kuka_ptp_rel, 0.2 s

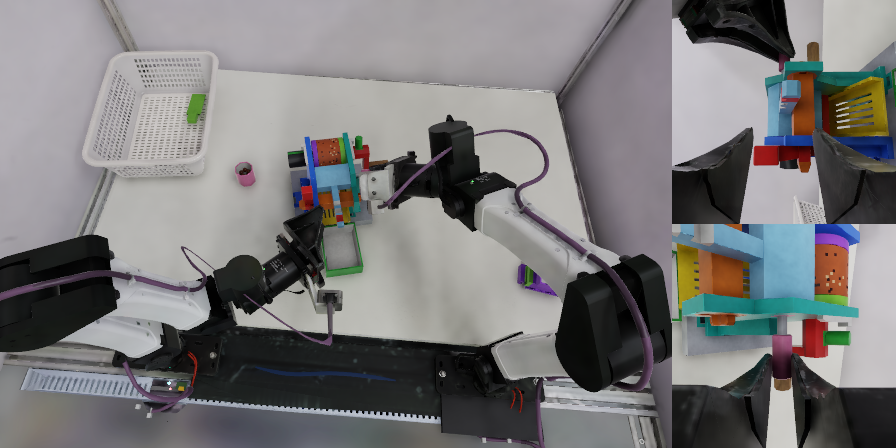R joints 25 83 54 -8 -37 -79, 337 -63 168, 31 82 -48, 69 15 71, 16. L joints -65 80 11 65 -18 87, 223 32 168, 69 -73 -3, -5 -1 -100, 49. Camera -122 -14 829, 46 2 -89, 7 -100 1

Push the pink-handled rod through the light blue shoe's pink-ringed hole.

R: PTP_REL {A1 0.89, A2 0.22, A3 0.08, A4 0.53, A5 0.74, A6 0.69}
R: GRIP(0.0)
L: GRIP(49.7)
